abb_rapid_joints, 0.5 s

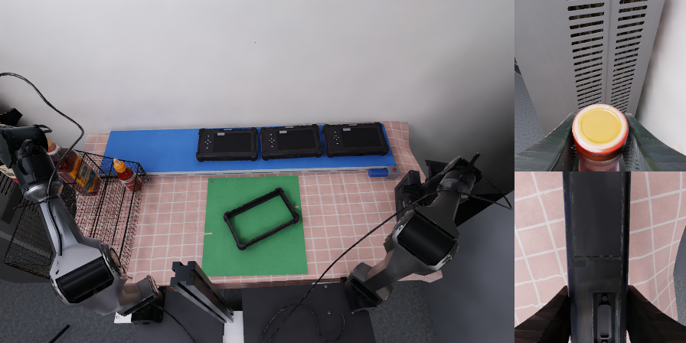R joints -48 89 -63 7 62 -37, 225 -496 139, 14 0 -99, -23 -97 -3, 35. L joints 28 79 -98 37 55 -39, 284 562 473, 42 83 -37, 89 -46 -1, 29. Camera -140 -20 965, 51 -1 -86, -5 -100 -2
T_ROB_R: MoveAbsJ [-48.0,89.0,-62.6,6.8,61.8,-36.7], vmax, fine, tool0;
T_ROB_R: g_MoveTo 34.9;
T_ROB_L: MoveAbsJ [28.4,79.4,-97.7,36.9,54.8,-39.1], vmax, fine, tool0;
T_ROB_L: g_MoveTo 29.4;

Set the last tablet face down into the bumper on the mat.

T_ROB_R: MoveAbsJ [-47.8,87.3,-65.1,6.2,62.6,-36.2], vmax, fine, tool0;
T_ROB_R: g_MoveTo 0.0;
T_ROB_L: MoveAbsJ [28.4,79.6,-97.7,36.8,54.8,-39.1], vmax, fine, tool0;
T_ROB_L: g_MoveTo 0.0;
